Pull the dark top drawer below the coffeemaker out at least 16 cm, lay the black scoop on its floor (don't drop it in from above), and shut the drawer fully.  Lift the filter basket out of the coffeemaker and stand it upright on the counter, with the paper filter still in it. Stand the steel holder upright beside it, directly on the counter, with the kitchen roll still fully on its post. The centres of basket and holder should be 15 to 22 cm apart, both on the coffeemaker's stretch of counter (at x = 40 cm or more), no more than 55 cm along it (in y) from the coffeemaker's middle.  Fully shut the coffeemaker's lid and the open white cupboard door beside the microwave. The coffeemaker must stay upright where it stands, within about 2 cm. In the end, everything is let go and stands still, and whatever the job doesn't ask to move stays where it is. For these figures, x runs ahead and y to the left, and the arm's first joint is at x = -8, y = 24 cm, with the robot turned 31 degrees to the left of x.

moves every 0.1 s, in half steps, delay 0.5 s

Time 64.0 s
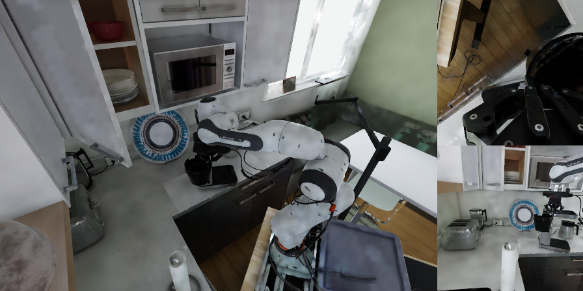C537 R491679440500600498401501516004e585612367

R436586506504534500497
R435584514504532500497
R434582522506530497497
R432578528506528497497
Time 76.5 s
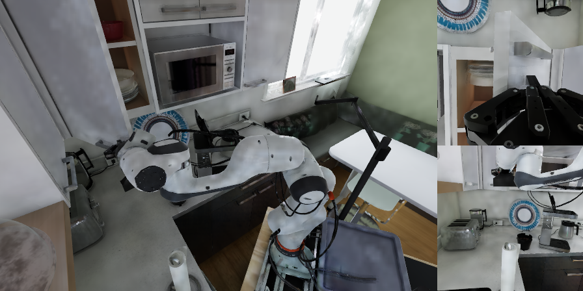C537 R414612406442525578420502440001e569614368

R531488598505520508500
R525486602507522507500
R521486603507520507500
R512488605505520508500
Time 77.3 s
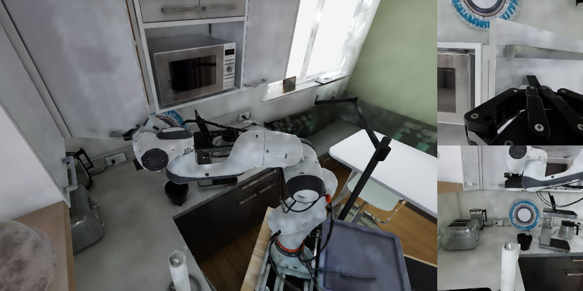C537 R421613434456522587411503454001e568613371

R481484606497518510500
R473488603495518510500
R467490603497518508500
R465490600497518508500
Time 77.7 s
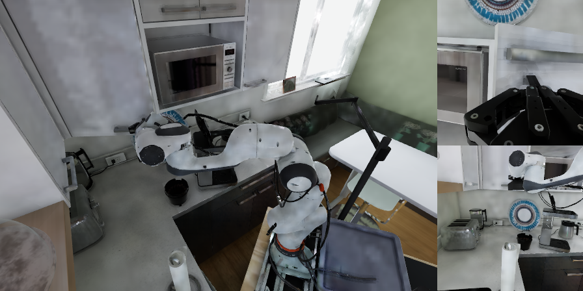C537 R422613448464519591408505462001e565614382

R471490579497516506500
R477490558496512504500
R480484548498510502500
R484478544498508502500
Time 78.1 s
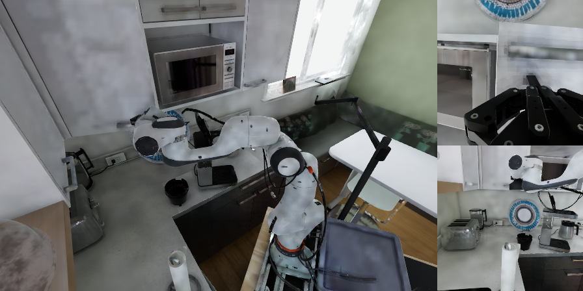C537 R420612463471517594405503470001e558618396

R484474546500506502500
R484476548
R488478541
R489478535
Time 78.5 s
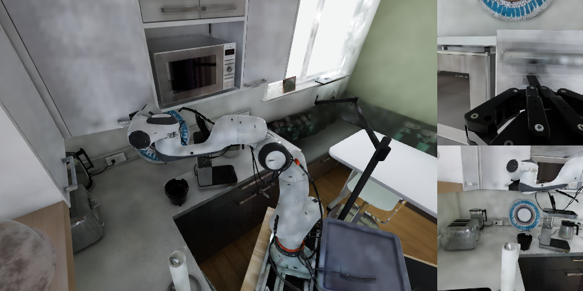C537 R416614473475518595403501474001e551624404

R491478531
R491476529
R490476527
R492476525
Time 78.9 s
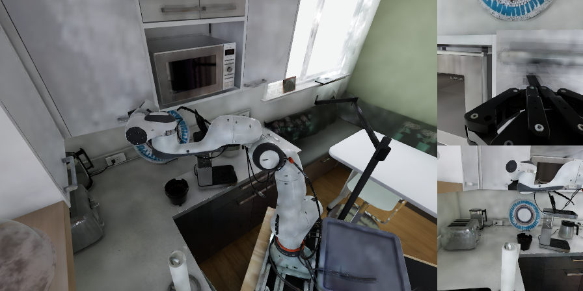C537 R413614478476518595403501475001e547627407

R492476525
R492476525
R492474523
R494474521
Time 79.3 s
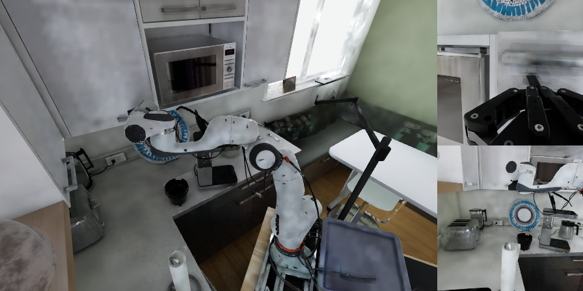C537 R412614481476518595403502476001e544629408

R495476516
R497476516
R500476518
R500476518
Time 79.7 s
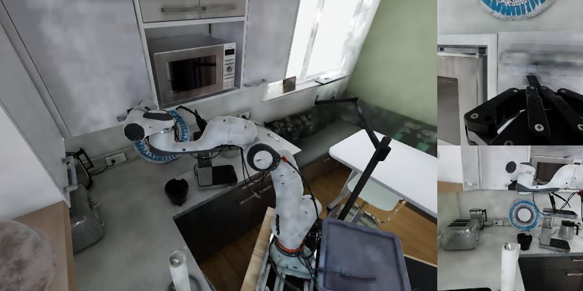C537 R411614483477518595403502476001e542631409

R500476518
R500478518
R502478518
R502480520
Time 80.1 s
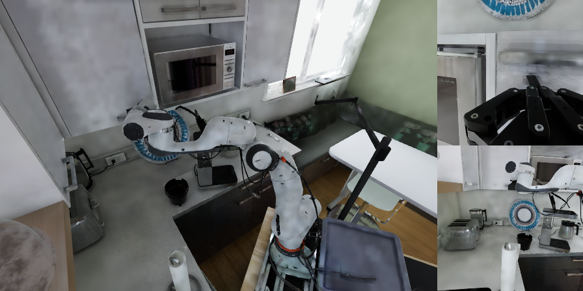C537 R410614483477519595403502476001e541631409

R502482520
R504484520
R504484520
R504484520
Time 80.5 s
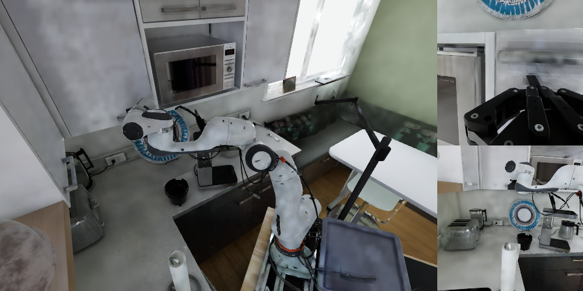C537 R410614482477519595403501476001e541632409

R522490498500500500500
R542496474498500496500
R560502452495500494500
R586514446493500489514
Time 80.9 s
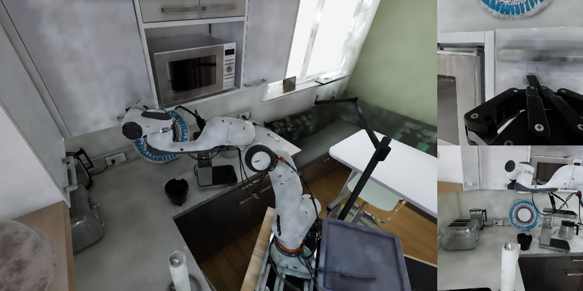C537 R410613482477519595403501476001e542631408

R603522444493498485500
R616532449492498481500
R625540459494500478508
R629550464494502476505
R631560466496504474500
R636566468496506474514
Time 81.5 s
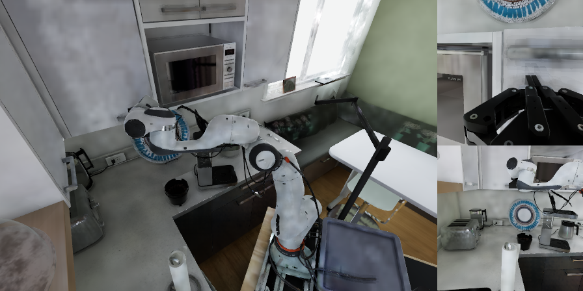C537 R416612479476523594403502475012e548626406

R640570473498510474514
R647570481498514476512
R653568486498516476517
R654568488494514478514
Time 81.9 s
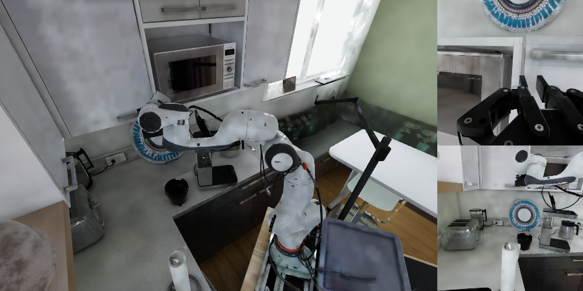C537 R429613474472532590405507468021e562617392

R649570487492512479512
R647572487490510481517
R645574485488510481514
R643576485488510481512
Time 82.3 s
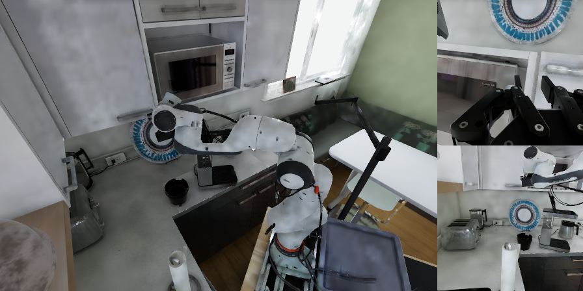C537 R441616471474536589407515467036e570613376

R641578485486510481516
R639580487484508481513
R627578489484508483511
R596584517489508489500
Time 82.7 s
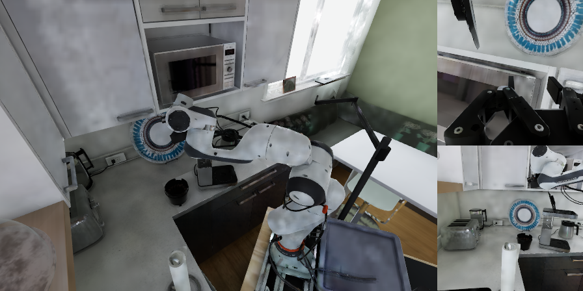C537 R456619470478541588409523466059e577613362

R566594542491508493500
R544602562492508497500
R534596565492510497500
R530582564494510497500
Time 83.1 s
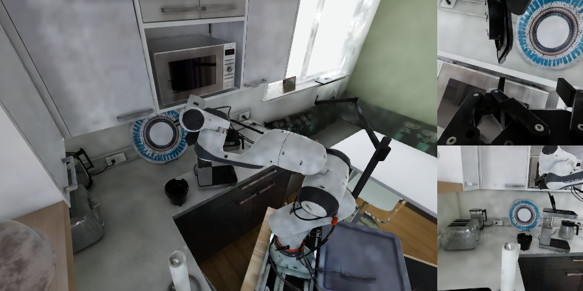C537 R471623469482546587411530465076e584614356

R526564546496510498500
R527550528498510498500
R556534521487512511500
R584520521474512524500
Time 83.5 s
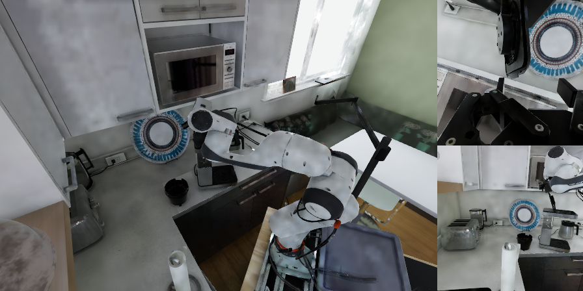C537 R475631476482549585412531464076e585614355

R610520522463512535494
R624524517457510540494
R625540507457508540491
R622554499455506540500
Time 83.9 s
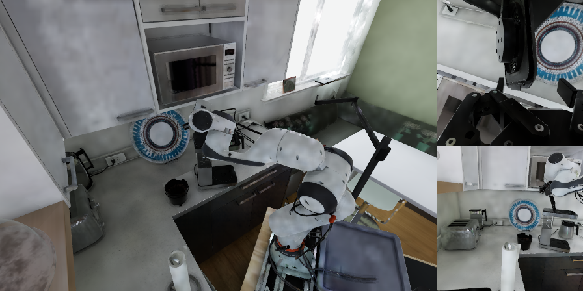C537 R475633479482550585412531463076e585614358

R618570493455506540495
R614582492453506540500
R607592488453504540500
R599596485454504542500
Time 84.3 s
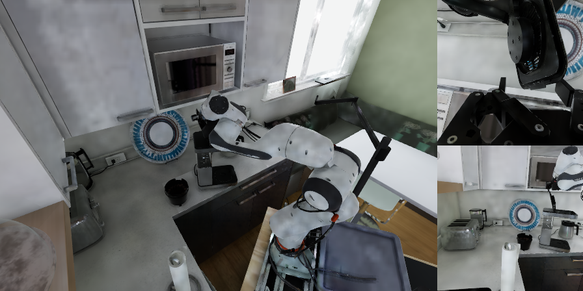C537 R487629486473558577408508462069e592614358

R591600482454504544500
R582604477452502545500
R570610474452502547500
R562614470452500547500
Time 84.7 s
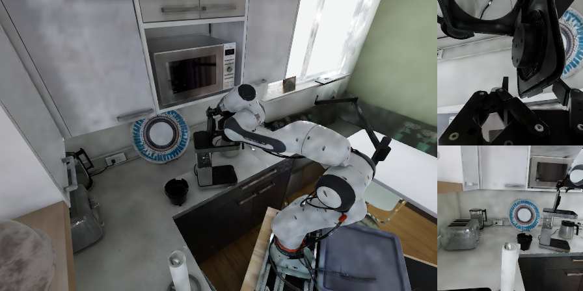C537 R502633490462565565408482464064e602615359

R549614469452500547500
R541614468452500548500
R523586464463500535500
R517572470467500533500
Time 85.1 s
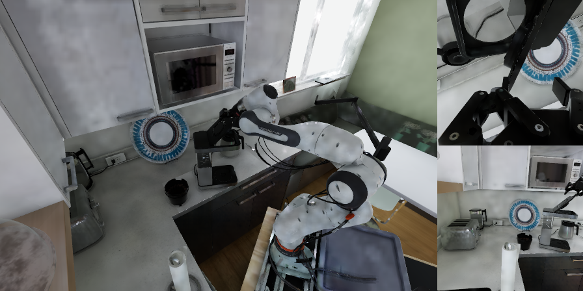C537 R517644493447568551415455471064e613617361

R512558477471500531500
R508548479474500526500
R516540476480500520500
R518530472483500516500
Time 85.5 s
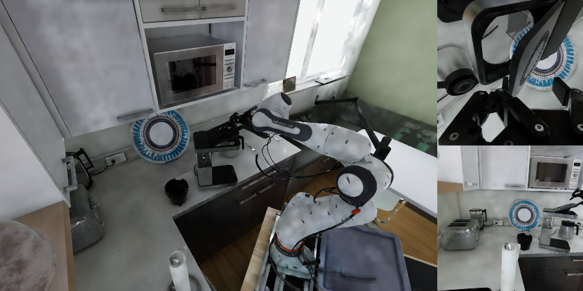C537 R524656495435565539425437481064e621620365

R519524468485500511500
R515522463487498511500
R513522461487498511500
R512522459487496509500
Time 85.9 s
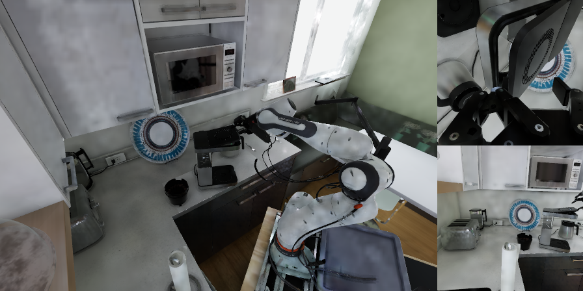C537 R527660498430562535430430486064e624621368

R514524457485496509500
R514524457485496509500
R514524455485496507500
R508524453485496507500
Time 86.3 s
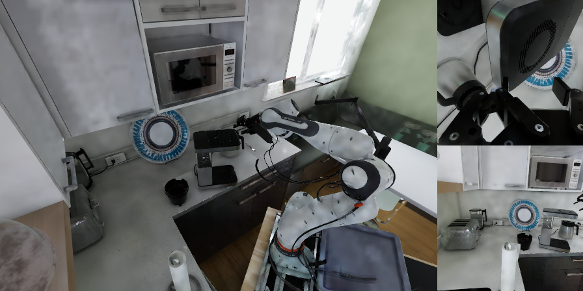C537 R530661499430561536431429486064e625621368

R504524453485496507500
R502524454485496507500
R500524454484496505500
R500524454484496505500
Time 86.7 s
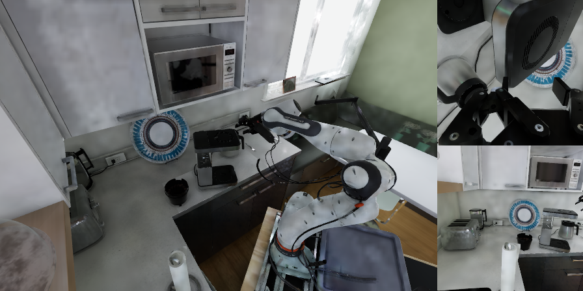C537 R533661500429561536432428486064e626622368

R500524454486496505500
R500520460489500507500
R501514470491500507500
R500506480494502505500
R499500490
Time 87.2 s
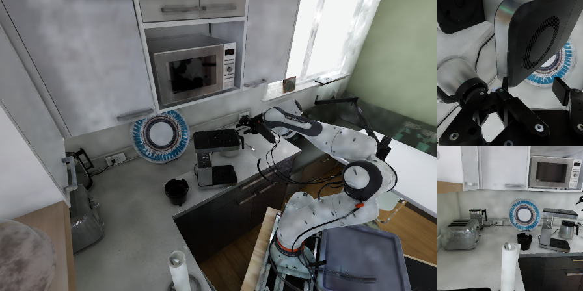C537 R533661499429561535432428486064e627623367

hold
R496498502
R496500504
R499500506
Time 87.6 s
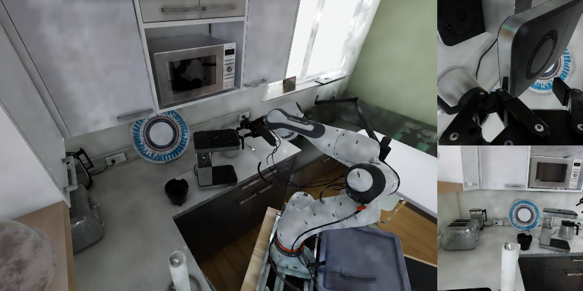C537 R534664494427560531434426489064e629624366

R501502508
R501502508
R501502508
R501502508
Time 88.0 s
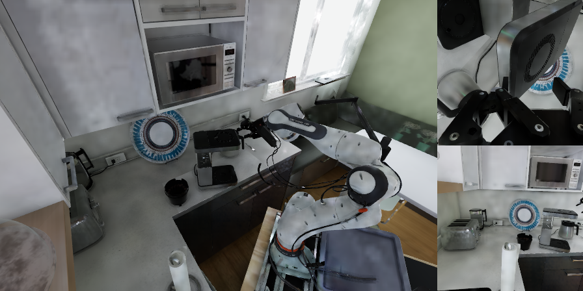C537 R533663493426560531435425489064e630624364

R499502506
R499500506
R501498506
R501496506
R501494506
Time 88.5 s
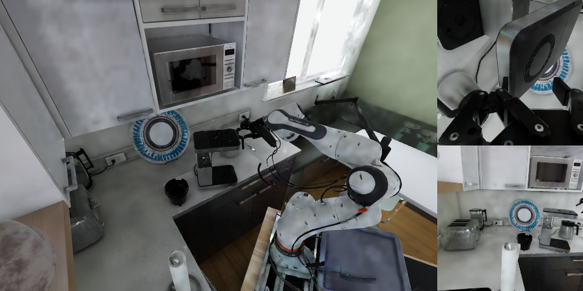C537 R534664493427560531434425490064e629624364

R500496504
R500496502
hold
hold
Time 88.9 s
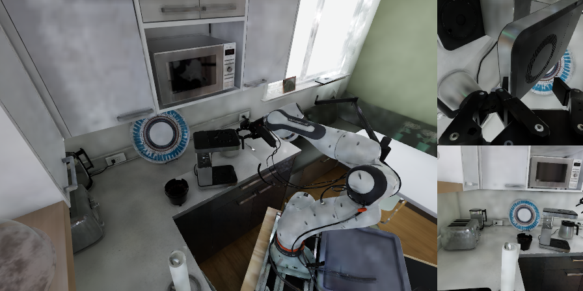C537 R533664494427561531434426490064e629624365

hold
hold
R510490479501492492500
R520478460500486482500
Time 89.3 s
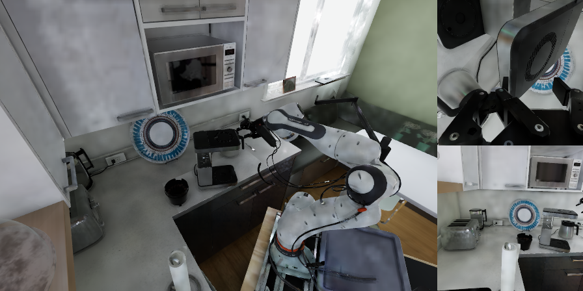C537 R534663494427560532434426490064e628624364

R508478433502478474500
R496480414501474468500
R486488409501476468500
R477494406499476468500
R475500406499478468500
R473500406499478468500
R474500408501480468500
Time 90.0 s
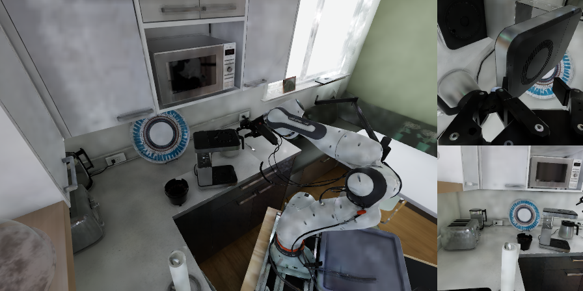C537 R533660488430566527429432483064e627624362

R476500408501480468500
R478498410501480468500
R478498410501480468500
R478496410501480468500
